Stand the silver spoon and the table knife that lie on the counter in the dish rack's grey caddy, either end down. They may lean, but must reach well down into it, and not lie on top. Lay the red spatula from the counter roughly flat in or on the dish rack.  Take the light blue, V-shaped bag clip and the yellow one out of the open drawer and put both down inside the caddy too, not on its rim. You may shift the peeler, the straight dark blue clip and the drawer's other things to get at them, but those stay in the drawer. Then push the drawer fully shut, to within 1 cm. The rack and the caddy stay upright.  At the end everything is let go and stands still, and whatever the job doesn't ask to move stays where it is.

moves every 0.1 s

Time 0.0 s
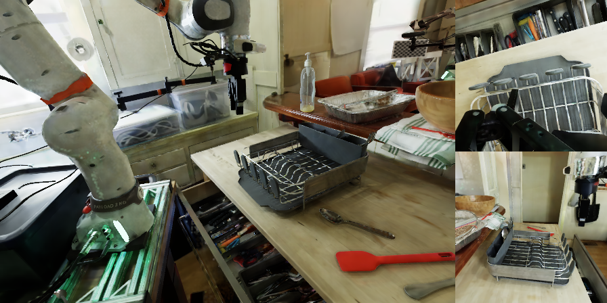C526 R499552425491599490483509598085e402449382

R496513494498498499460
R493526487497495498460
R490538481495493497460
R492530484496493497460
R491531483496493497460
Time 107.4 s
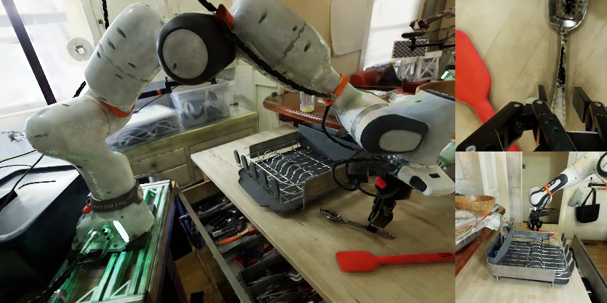C526 R580620363483598510555501584032e484499365

R509516499
R509514499
R509512498
R510509498
R510508498
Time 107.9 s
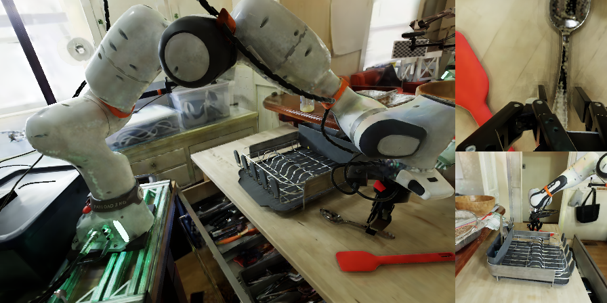C526 R580622363483598510555501584032e485500365

R510507498
R509507498
R506506498
R504503499
R502501499
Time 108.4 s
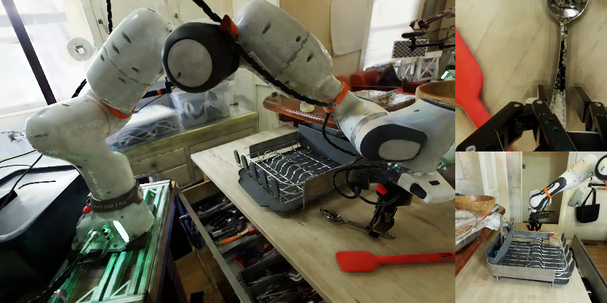C526 R582624363486598510555499583032e486502365

hold
hold
hold
hold
hold
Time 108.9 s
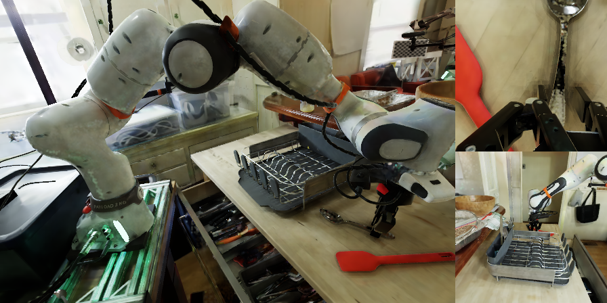C526 R582624363486599510555500584032e486502365

hold
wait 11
R498499500500500501468
R498499500500500501468
R499499500500500501470
R500499500500500500480
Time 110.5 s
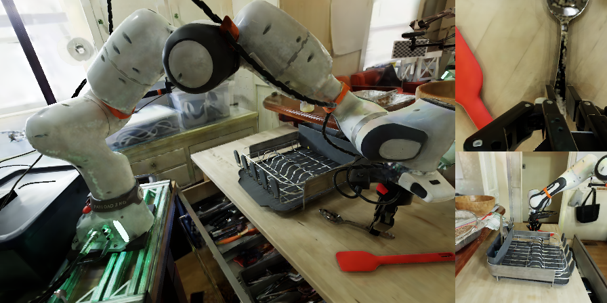C526 R582624363485598509555500584016e486502365

R500499500500500500484
R500499500500500500484
R500499500500500500484
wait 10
R500481499
R500462499
R499444499
R498434499
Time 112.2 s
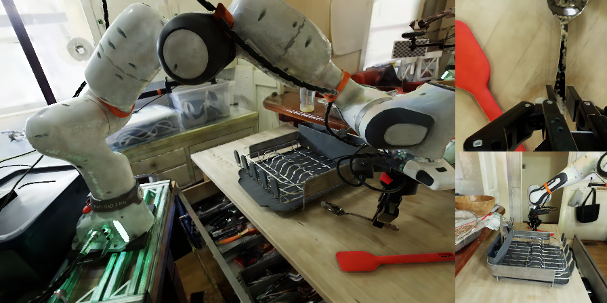C526 R583614362485599509555501584015e484497365

R495430502500500497490
R493431505500500496490
R489431509499500493490
R485430512499500491490
R483429515498499489490
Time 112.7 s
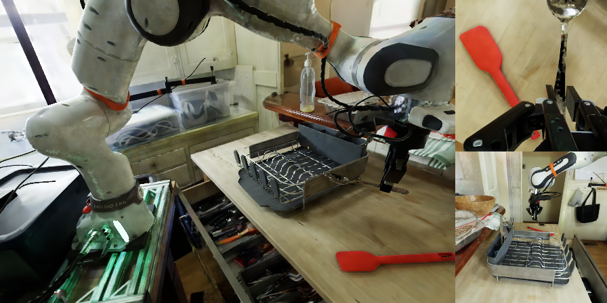C526 R583587364492599506555499584015e474481368

R483429517497499486490
R484434522496499484490
R484439527495499482490
R484448535495499481490
R485455543494498479490
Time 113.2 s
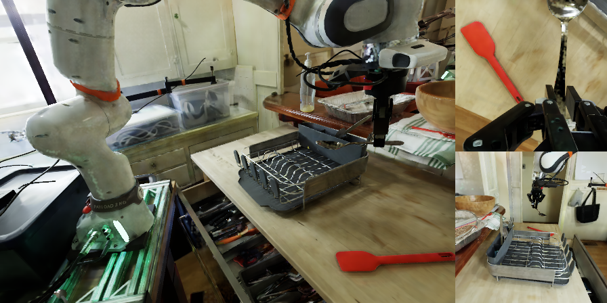C526 R580561373511599501553493584015e457464373

R486466546494498480490
R488475547494498480490
R490481545495498482490
R492486544496498482490
R494487545496498482490
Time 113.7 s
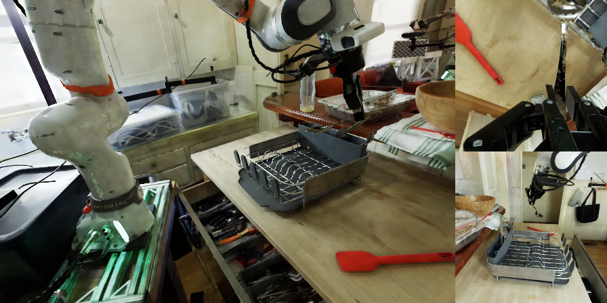C526 R577552391533594493550489586015e443456379

R495487546496498482490
R496490536498498486490
R497489537498497486490
R499487539498497485490
R499486545497497483490
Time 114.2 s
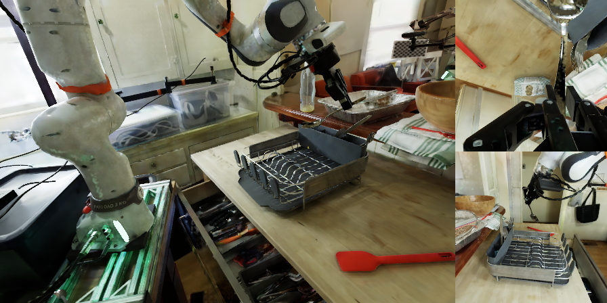C526 R576548405549586488546485588015e438453382

R498489538499497487490
R497489541499497487490
R498487542499497486490
R499486548498497484490
R498489540500497487490
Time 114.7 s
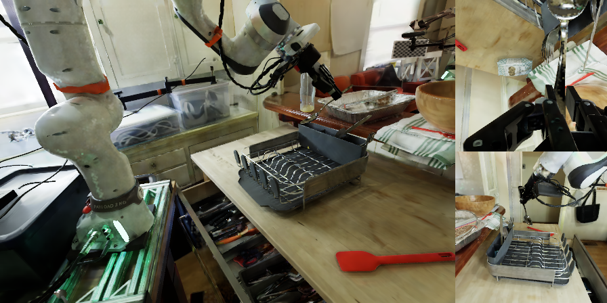C526 R575544419564575485542482589015e436453384

R498489542500497487490
R499488544499496487490
R498486549497496485490
R499489541498497489490
R501488543498498488490
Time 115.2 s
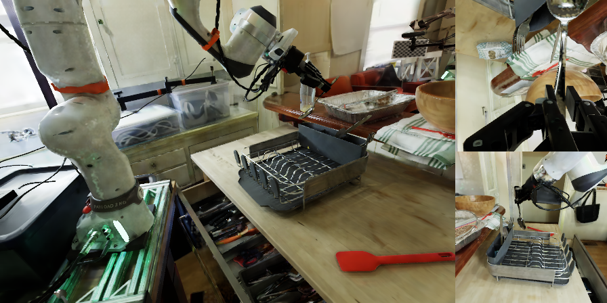C526 R573540432576563485536479591015e435453387

R504488546497497487490
R505489551497497485490
R511499556497495485490
R517509557498494486490
R521517553499493488490
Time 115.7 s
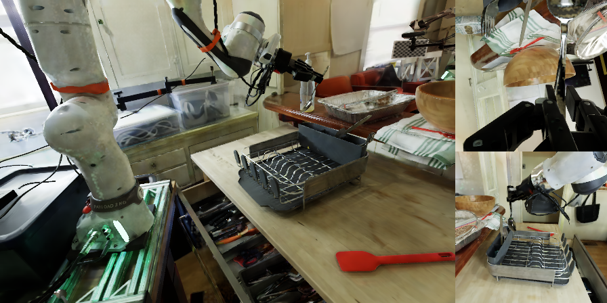C526 R574536447587546484529477593015e437454391

R524523545500493491490
R525524537500494494490
R523523531500494495490
R520520528500495497490
R516518525500495498490
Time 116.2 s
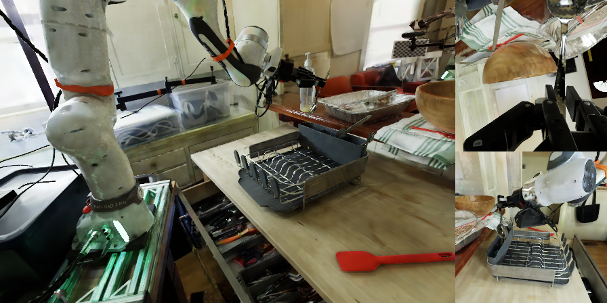C526 R580541455592537489522475594015e445458395

R513516523500496498490
R511515522500496498490
R510515520500496499490
R510515520500496499490
R510515519500496500490
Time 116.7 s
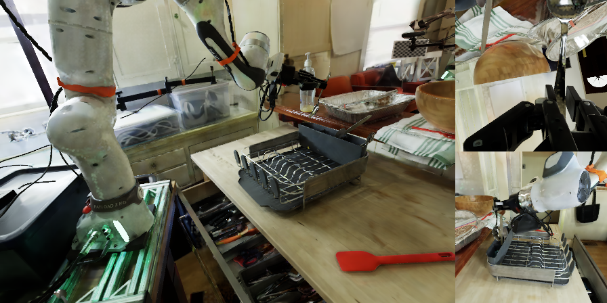C526 R582543459594534491518475595015e449460396

R508513517500497500490
R507512515
R505511513
R504510513
R504510512
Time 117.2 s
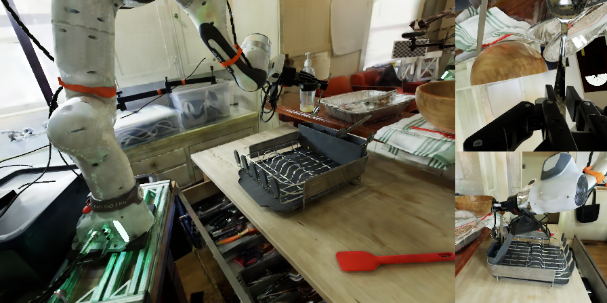C526 R583544460594533491517475595015e451462397

R503510512
R503509510
R502507508
R502504505
R501501502
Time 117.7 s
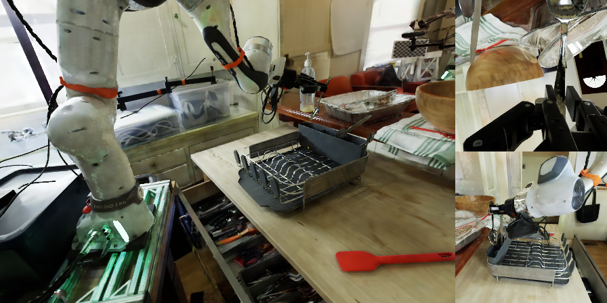C526 R584547463594534493516475595015e453463398

hold
R499498499
R499499499
R498499499
R498499499
R498499499
R499499498
R499499498
R499498498
R499498498
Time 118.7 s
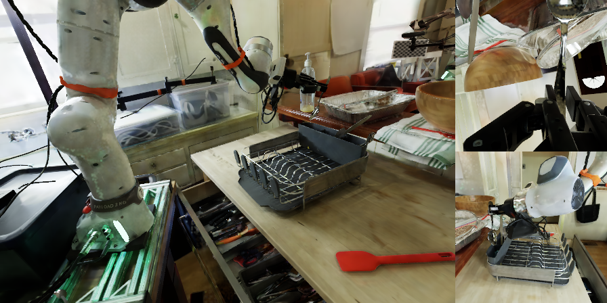C526 R584547463594534493516475595015e453463398

R499498498
R499499498
R499500498
R498501498
R498501499
R498501499
R498501499
R498513499
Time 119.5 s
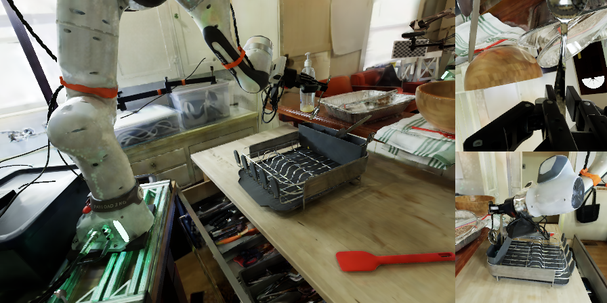C526 R584547463594534493516475596015e453463398

R497524500
R498534500
R500540501
R503531502
R504529502502502498490
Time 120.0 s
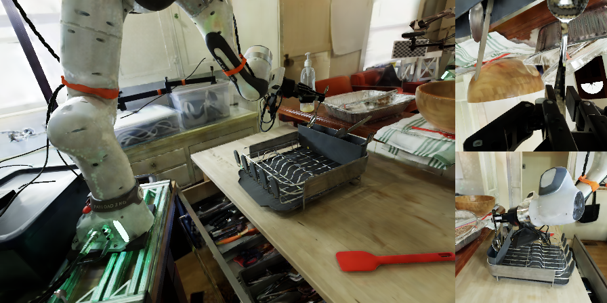C526 R582556462593536494515477596015e455465399

R503527504502501498490
R504523504502501497490
R503521504502501497490
R503519504501502497490
R503517504501502497490e513511502
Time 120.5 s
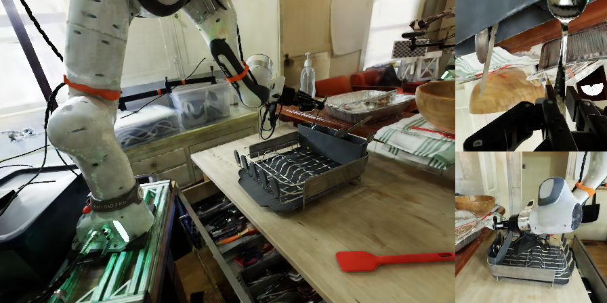C526 R582564462593536494515476596015e458467400

R503513505501502497490e512510501
R503513504502501497490
R503513502502501498490
R504513501502502498490
R503513501502502498490
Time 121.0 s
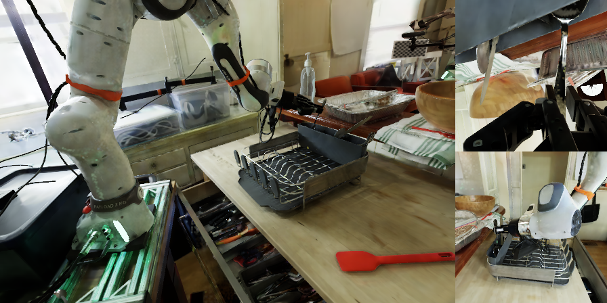C526 R581567462593536494515477596015e460469400

R503510502502502497490
R503508502502502497490
R504506502502502497490
R504504502502501497490
R504503502502501498490
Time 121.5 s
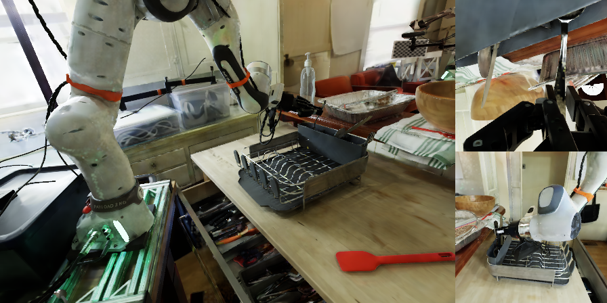C526 R581569462593536494515476596015e461470400

R504503502502501498490
R503504502
R503503502
R503502502
R503500502
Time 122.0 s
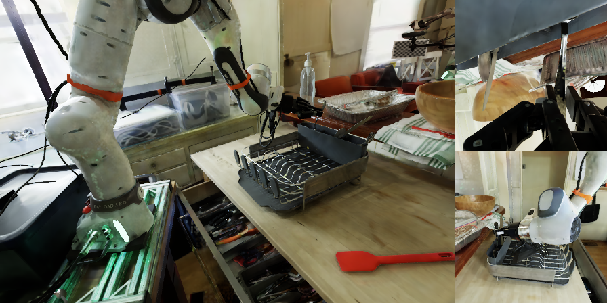C526 R581570462594534494516475595015e462471400

R503498502
R502498502
hold
hold
hold
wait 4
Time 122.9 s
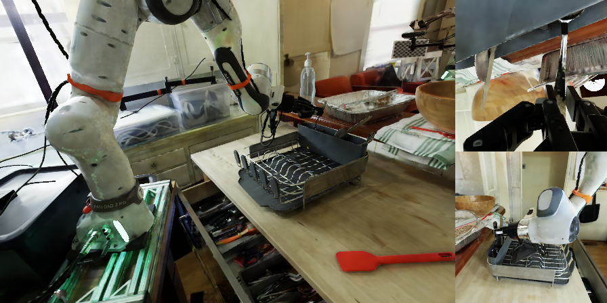C526 R582570463594534494516474595015e462471400

R500500500499500500521
R500500500499500500521
R500500500499500500521
R500500500499500500513
hold
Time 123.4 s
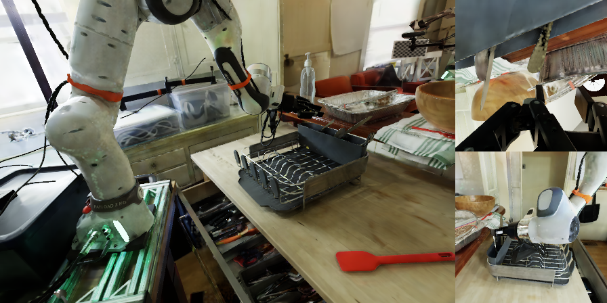C526 R582569463594534494516474595036e462471400

hold
hold
hold
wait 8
R489491500
R478481500
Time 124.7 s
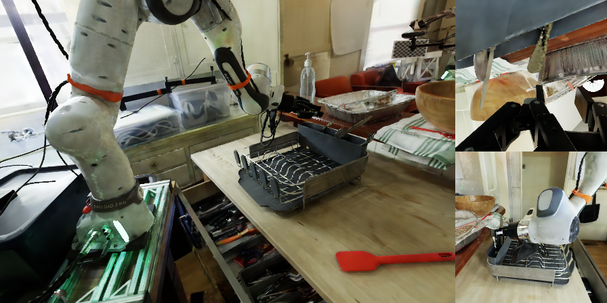C526 R582569464594534494515475596036e461470400

R470475493500500503500
R464471484499499506500
R465476467499498512500
R468482453498497517500
R475489452498497516500
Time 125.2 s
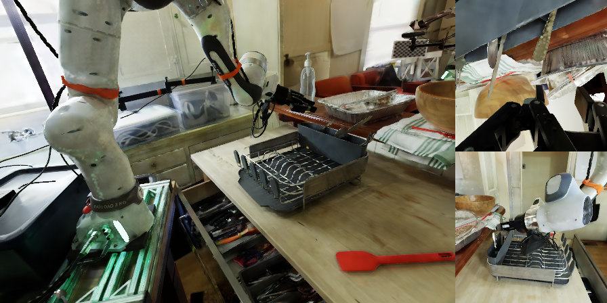C526 R574563460590544495516477596036e454463396

R479493447498497517507
R478498447499496518507
R479501452499496517506
R481502450499496517500
R482503450499496517500
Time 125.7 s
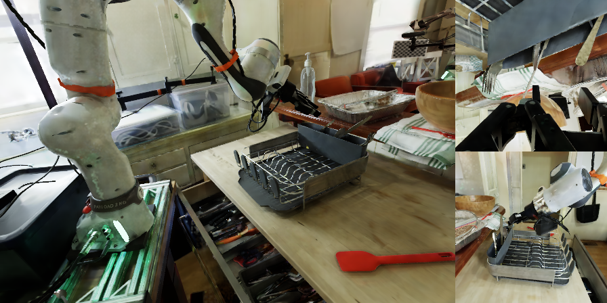C526 R571564443579562498516483597044e448458389

R483504452499497516500
R485506451500497515500
R486508451500497515500
R487509450500496514500
R489510449500496513500
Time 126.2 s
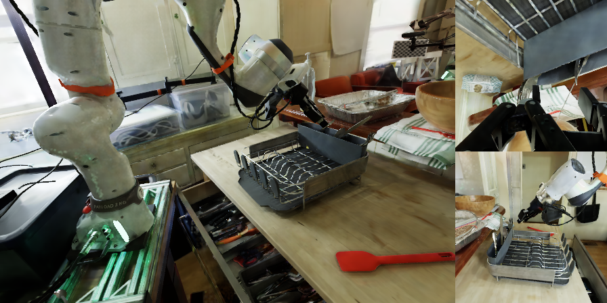C526 R570568425565576499516488598044e447457383

R490511449500496512500
R491512450500497512500
R491508463500497509500
R492509465500497508500
R493510465501497509500
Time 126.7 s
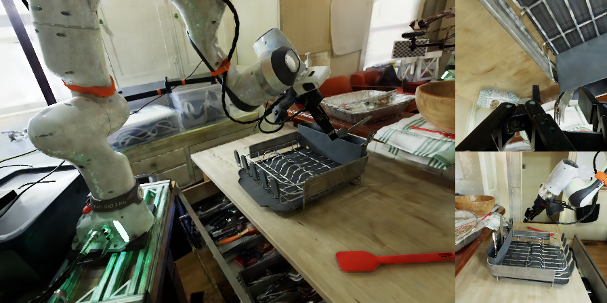C526 R570572409554584500514491599044e447457378

R494513459501497510500
R495512465500498508500
R496514462499498508500
R496515461499498510500
R498516457499498511500
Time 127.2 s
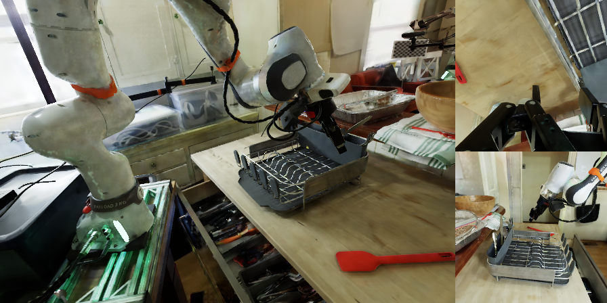C526 R570577395544590501512493599044e449458373

R500511465500499509500
R503511464500499509500
R504512463500499510500
R505514458500498511500
R505511465500499509500
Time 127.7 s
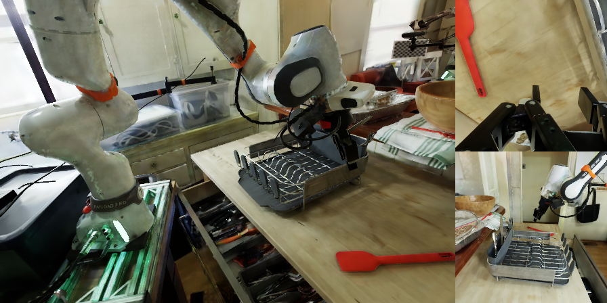C526 R570582380533595501510496599044e451461366

R506511464501499509500
R505512463501499510500
R505513459501499511500
R506510466501499508500
R507512465501499508500
